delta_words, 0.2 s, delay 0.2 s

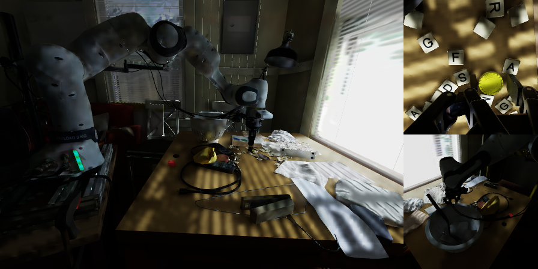R 264 309 811, -2 100 -1, 34 1 94, 42. Camera 324, 0 28 96, 100 -2 0

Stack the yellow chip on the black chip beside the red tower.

R right 4 down 2 away 1 tipright 1 open 1
